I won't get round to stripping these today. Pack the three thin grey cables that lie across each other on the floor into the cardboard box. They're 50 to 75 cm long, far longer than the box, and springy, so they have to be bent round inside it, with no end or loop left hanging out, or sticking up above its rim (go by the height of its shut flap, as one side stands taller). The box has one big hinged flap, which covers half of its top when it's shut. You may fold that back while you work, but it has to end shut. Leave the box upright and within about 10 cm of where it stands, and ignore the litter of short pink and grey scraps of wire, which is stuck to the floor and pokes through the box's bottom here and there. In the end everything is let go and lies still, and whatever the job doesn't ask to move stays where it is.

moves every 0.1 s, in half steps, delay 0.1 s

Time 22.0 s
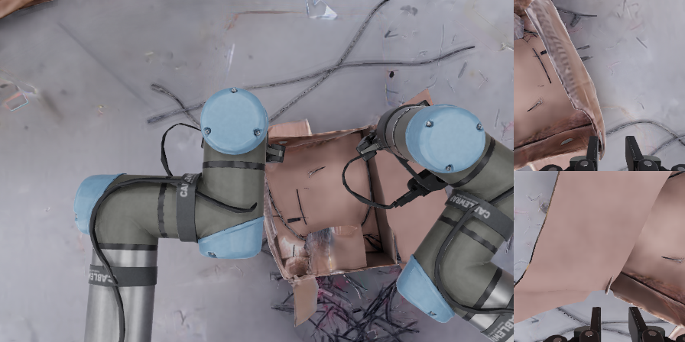C585 R542712275496599511412502453027 L476708263492599492400493507027

R556476560493574507500 L431488540510422502500
R553476561493574505500 L434490538510422502500
R553476561493574505500 L433488540508422502500
R554476559493572503500 L431488540508422502500
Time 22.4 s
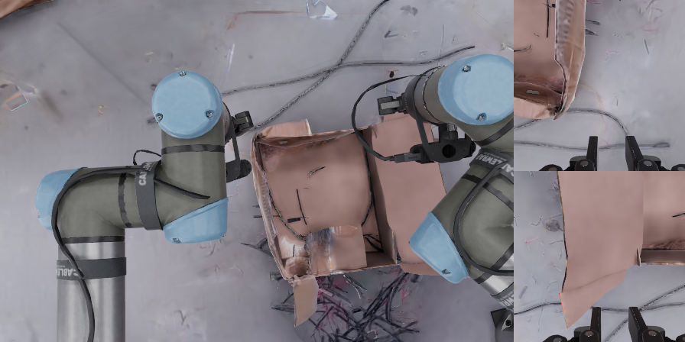C585 R552708286497600508400497498027 L464705270494600494409492458027

R554486557493572503500 L434496538506424499500
R554496559493572503500 L434504538506424499500
R552528559493572503500 L436534537506424499500
R552552557493570503500 L436558537506424501500
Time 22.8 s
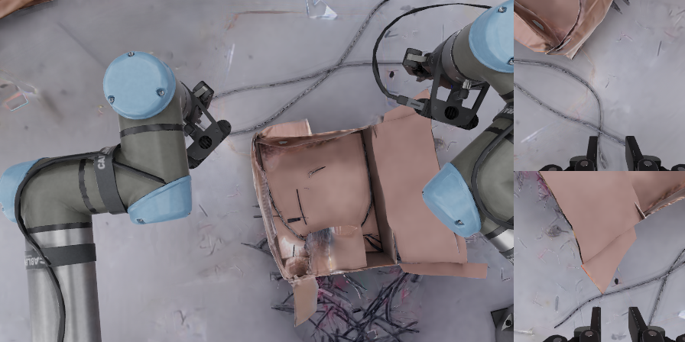C585 R561707297498600505409497542027 L451706277496600496439495421027

R551592555496568501500 L438596535506428499500
R551612553496566501500 L438614535504430499500
R549630550496566499500 L441628533504430499500
R549628550494566501500 L441626531502430498500
